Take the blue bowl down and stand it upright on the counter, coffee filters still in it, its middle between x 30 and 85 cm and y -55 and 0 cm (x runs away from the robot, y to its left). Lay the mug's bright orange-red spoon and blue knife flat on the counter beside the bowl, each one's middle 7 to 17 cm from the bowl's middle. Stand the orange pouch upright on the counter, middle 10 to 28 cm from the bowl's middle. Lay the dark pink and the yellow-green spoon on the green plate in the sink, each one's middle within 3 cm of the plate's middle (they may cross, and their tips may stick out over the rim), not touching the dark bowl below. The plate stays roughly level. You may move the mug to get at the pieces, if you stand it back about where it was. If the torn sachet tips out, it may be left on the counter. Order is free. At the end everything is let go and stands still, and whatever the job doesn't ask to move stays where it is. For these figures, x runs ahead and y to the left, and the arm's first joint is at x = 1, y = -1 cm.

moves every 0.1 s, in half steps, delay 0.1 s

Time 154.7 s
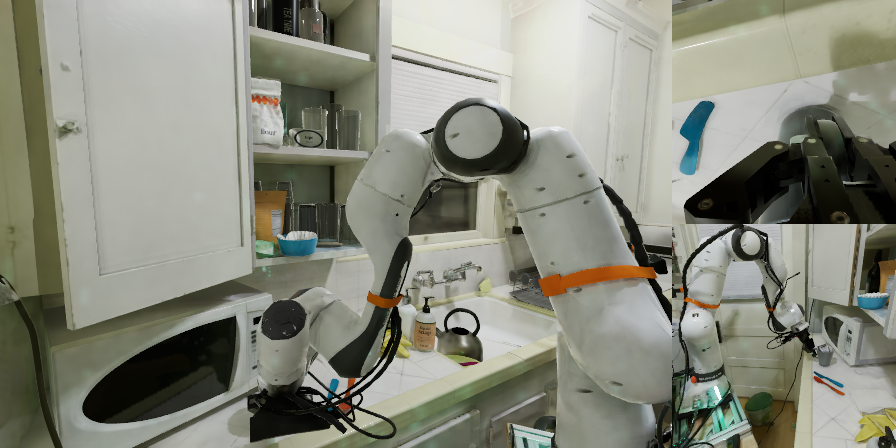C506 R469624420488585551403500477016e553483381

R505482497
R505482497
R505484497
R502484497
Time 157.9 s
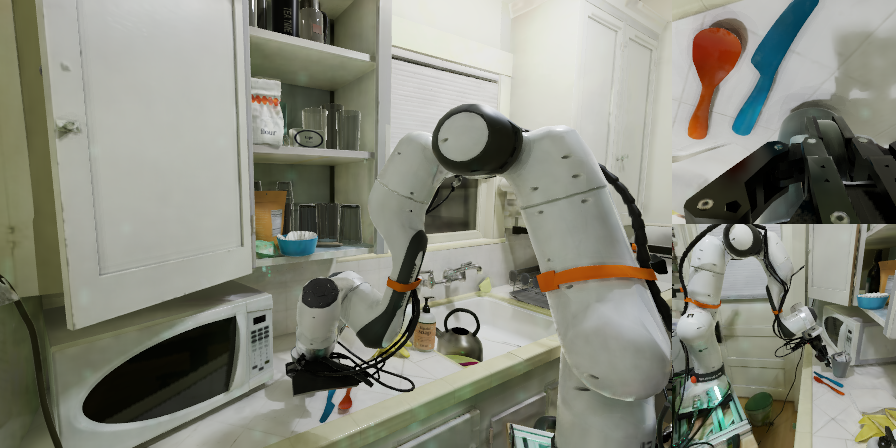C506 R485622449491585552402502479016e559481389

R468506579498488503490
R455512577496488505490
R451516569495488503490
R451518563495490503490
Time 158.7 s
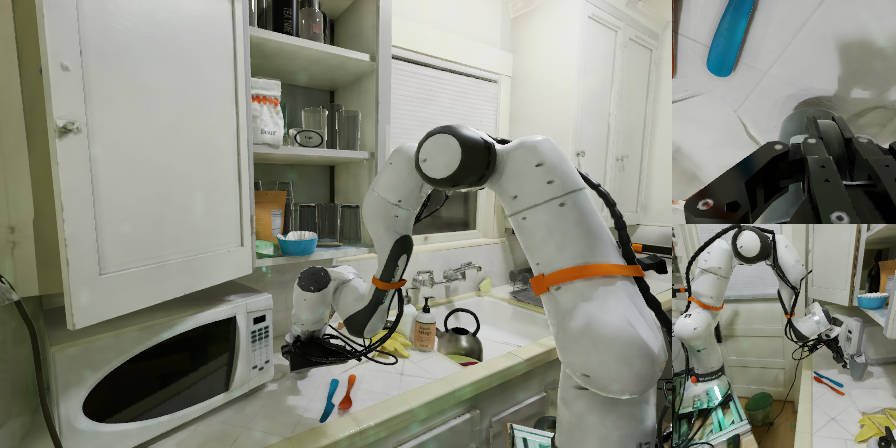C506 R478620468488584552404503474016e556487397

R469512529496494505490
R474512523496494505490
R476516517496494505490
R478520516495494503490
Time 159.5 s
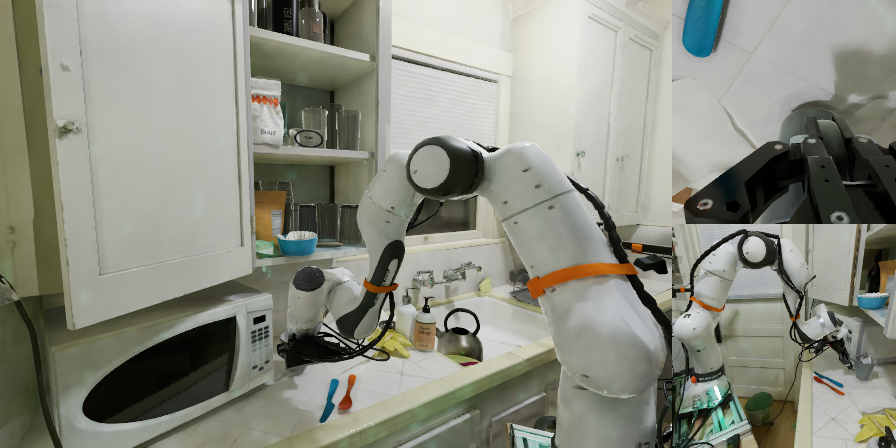C506 R474622473487585552404503472016e554490400

R485512509496496505490
R485510506496496505490
R486508505496496505490
R488508503496496505490
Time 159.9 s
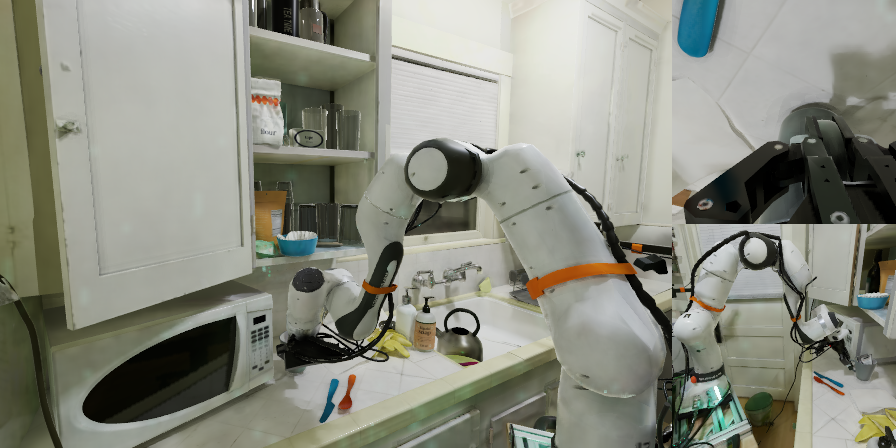C506 R474623474487585552404503472016e553491401

R489508504496496505490
R495508503
R496506502
hold
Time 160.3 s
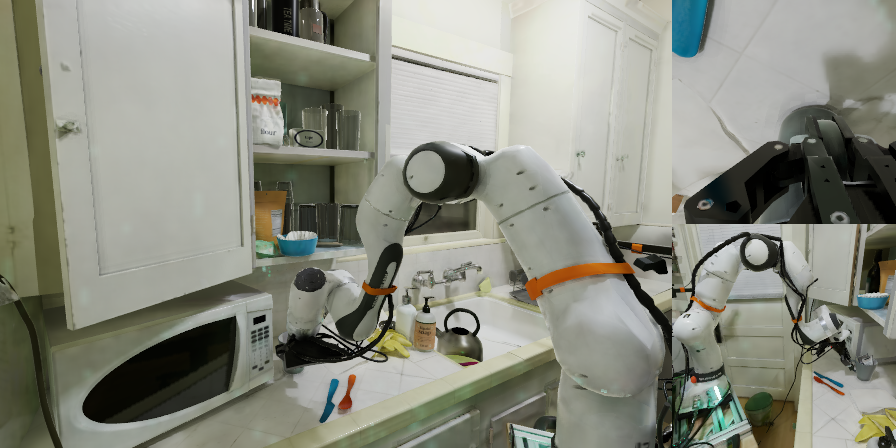C506 R473624474485585550405500470016e553492402

hold
hold
hold
hold
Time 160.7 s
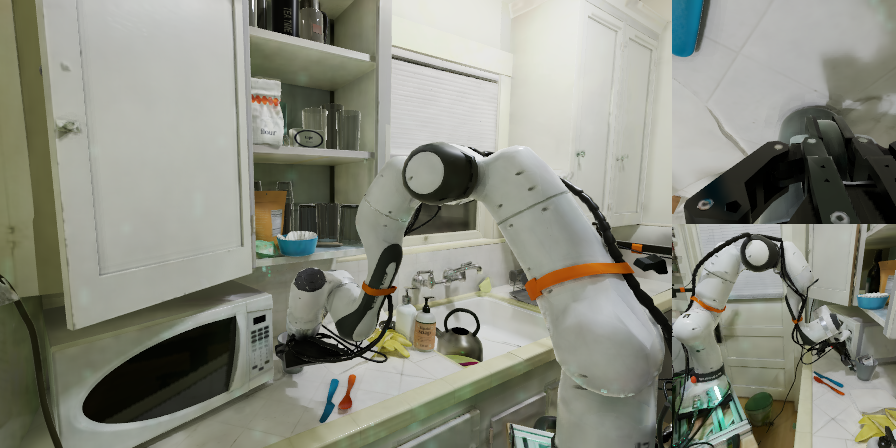C506 R472624474484585550405500470016e553493402

hold
R501500498500500500518
R501500498500500500518
R501500498500500500518
R504500498501500498510
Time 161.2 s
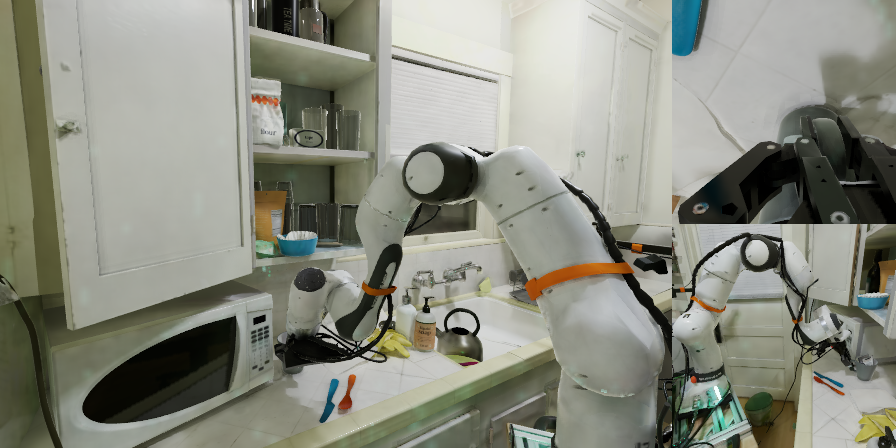C506 R472624474484585550405500470028e553493402

R505502497
R505502497
R505502497
R505502497
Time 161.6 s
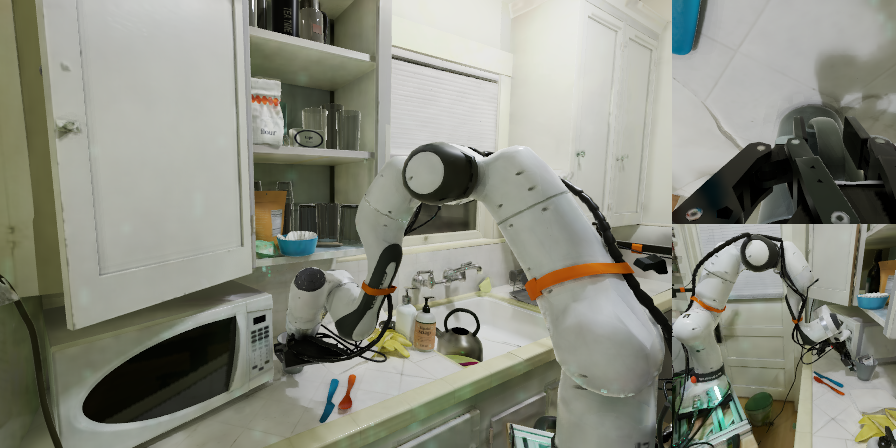C506 R472624474484585550405500470034e553493402

R505502497
R504502498
R504502498
hold
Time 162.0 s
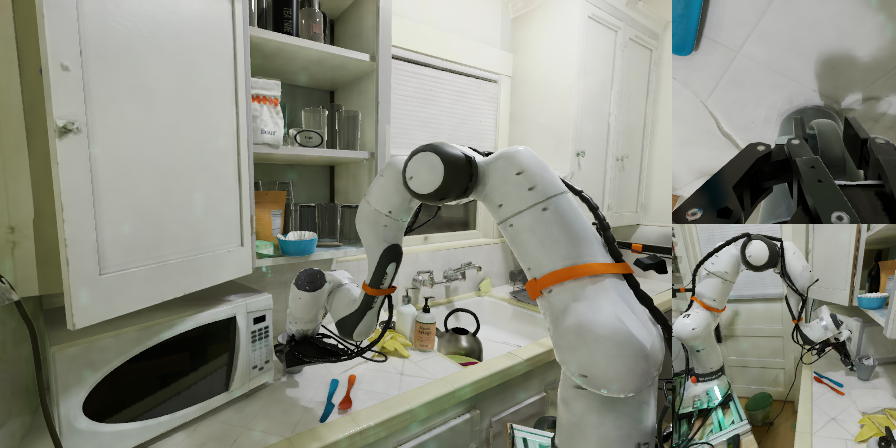C506 R472624474484585550405500469034e553492402

R506484492
R508466483
R514426465500506500500
R521388448497508500500
R526356441496516499500
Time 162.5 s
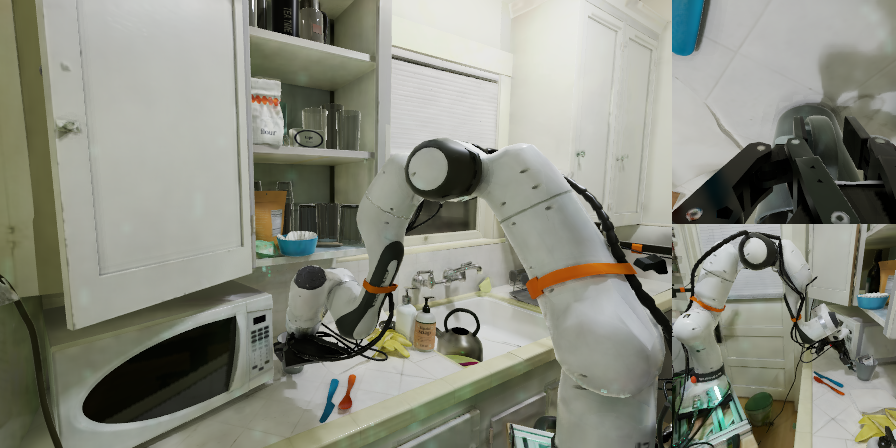C506 R472621472484585550405499470034e555490400

R531340441491522498500
R536336444490526497500
R538340448488526499500
R538346451487526500500
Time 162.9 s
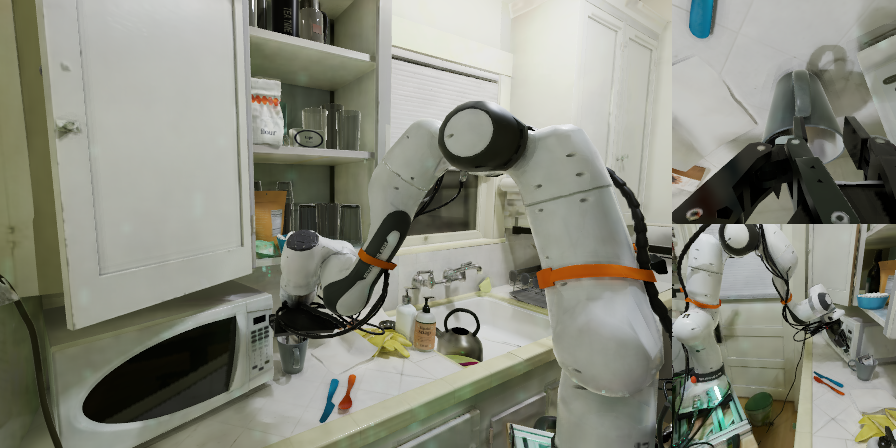C506 R472598465488586549402497481034e564479389

R539350454484526500500
R538352461482526504500
R536352464481526508500
R533350475479526514507
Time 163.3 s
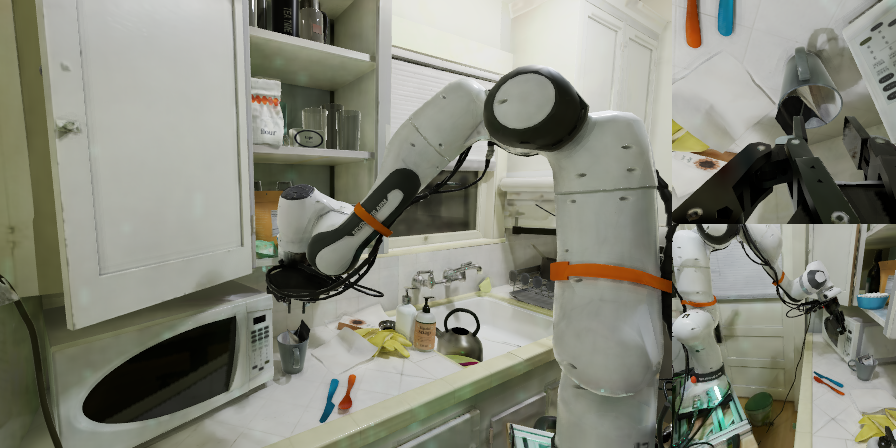C506 R475575459493589545400494496034e575472377

R530348481478526518507
R529348489475526526512
R528348497475524531508
R529356508474526533513
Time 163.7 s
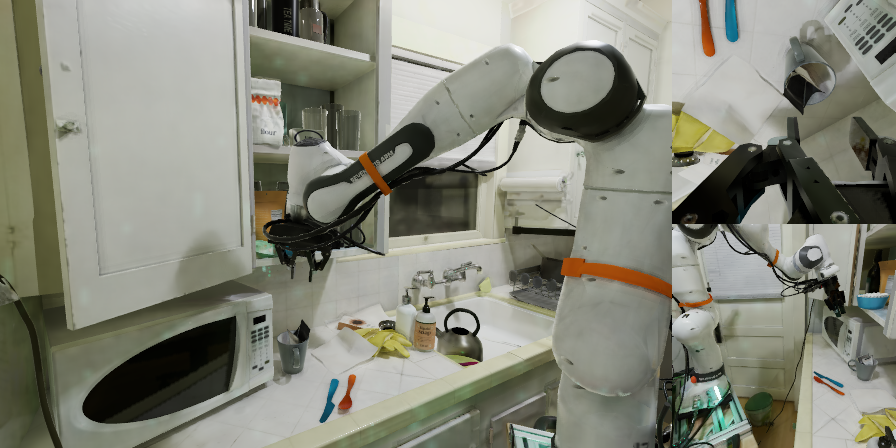C506 R479553456489592538402484511045e584468367

R530362516473526535507
R526380525473530532509
R521394534472532529500
R511426544473534522500
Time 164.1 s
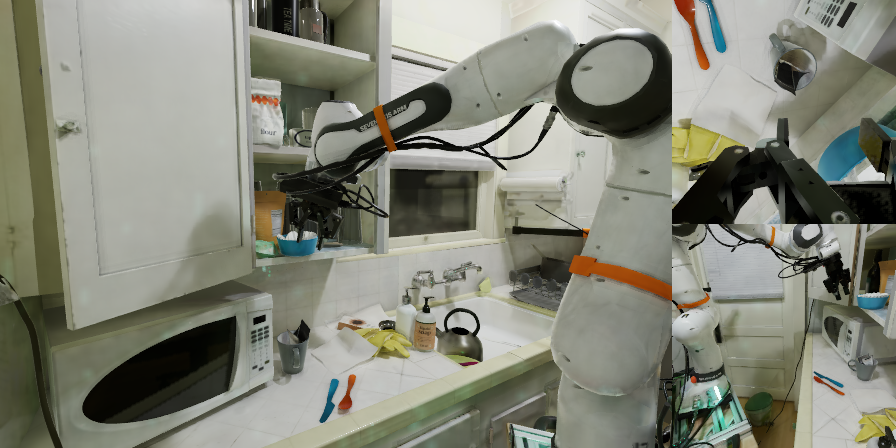C506 R484533458478593531409469529058e591467363

R503452548475534516500
R494472546476530511500
R486486535481522508500
R484492533482518506500
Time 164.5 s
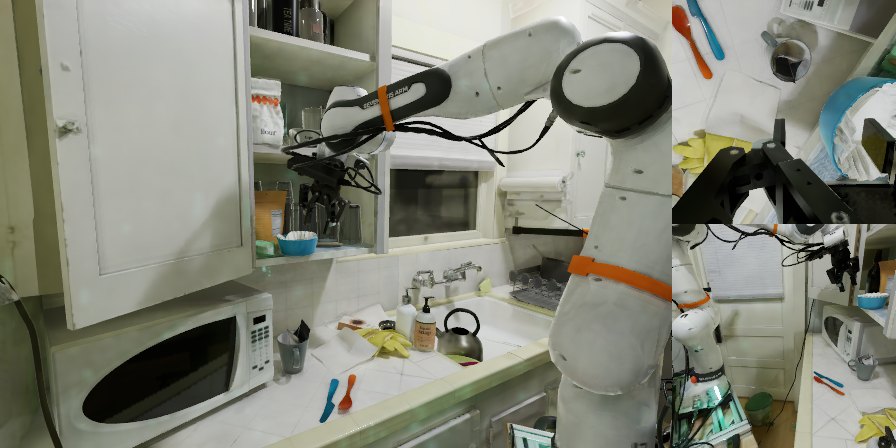C506 R487525464476593527418466545060e590467364

R485492529485516506500
R488490529485516506500
R489488527485514506500
R489488527485514506500
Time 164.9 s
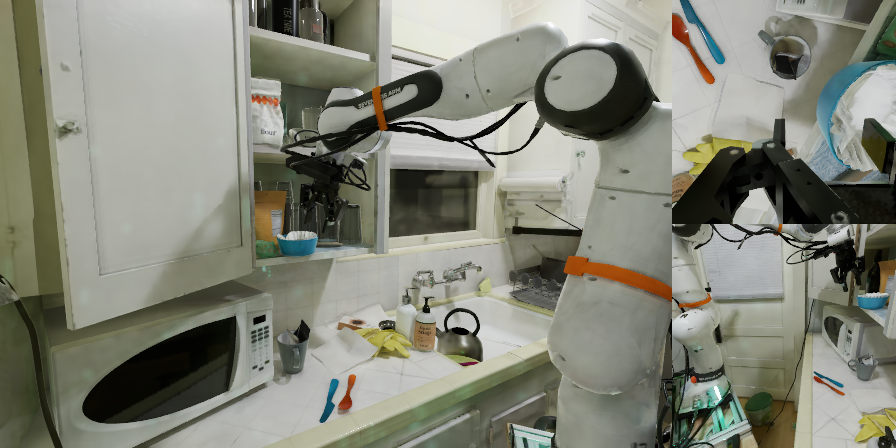C506 R487525468477594525422467553060e588468367

R489488527485514506500
R487490526485514506500
R487492520488510506500
R486492515491506505500
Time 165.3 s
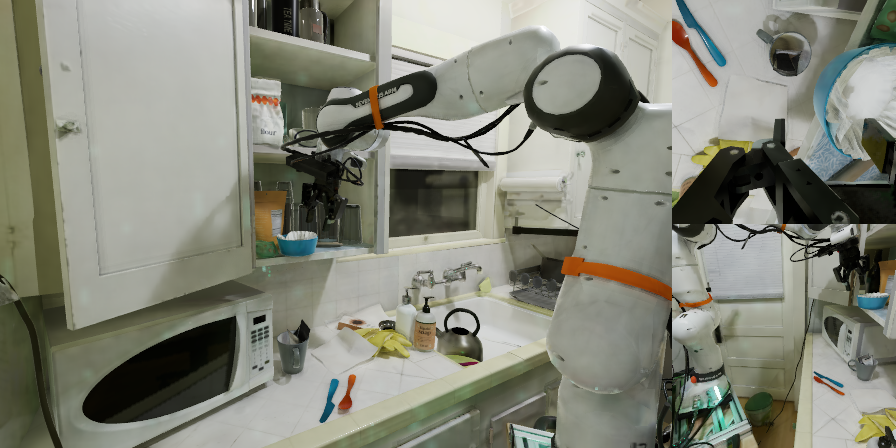C506 R488524471478595523426468559060e586468369

R487492510492502504500
R488492506492502504500
R489492504492500504500
R489492504492500504500
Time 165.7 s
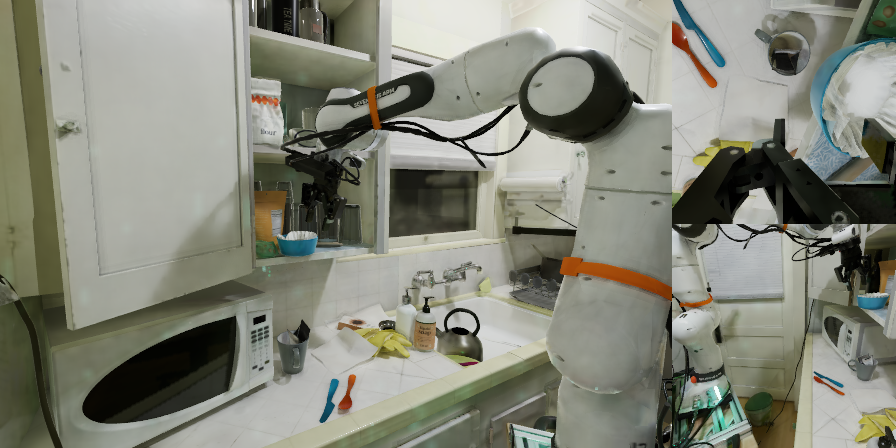C506 R487524472478595523427469561060e586468371

R491494505493500505500
R492496507
R496500505
hold
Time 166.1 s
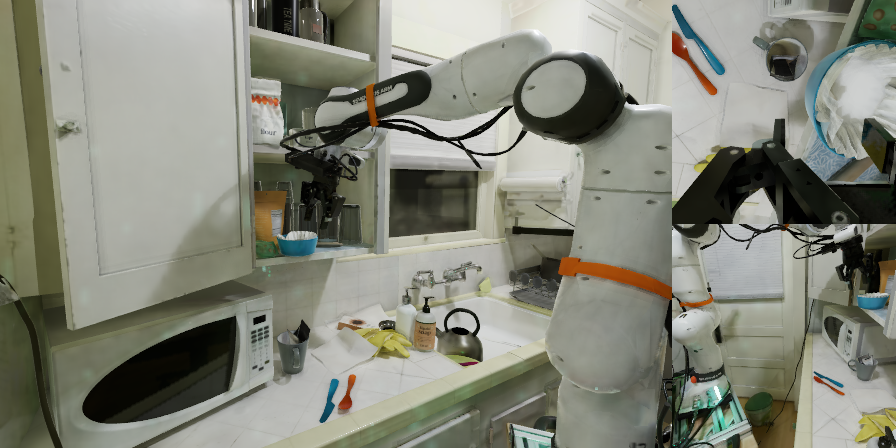C506 R486523472476595520428469563060e585469372

hold
hold
hold
hold
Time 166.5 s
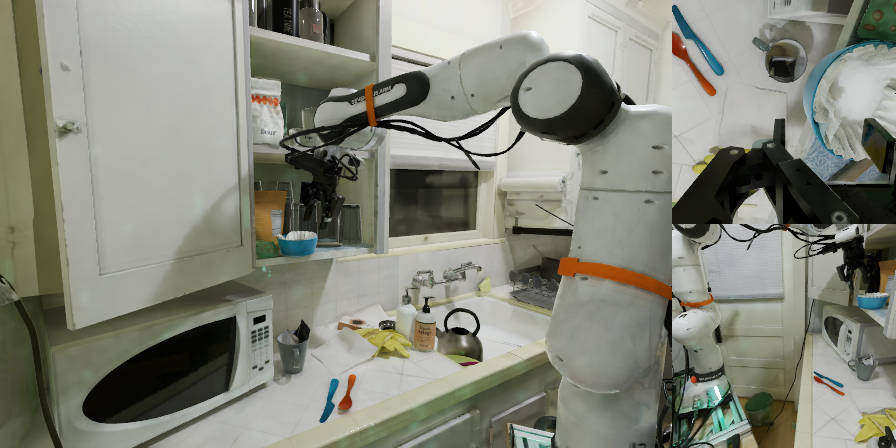C506 R486524473476595520428469562060e584469372

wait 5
R498512499
R494526501
R489546504
R484564508
R481554511
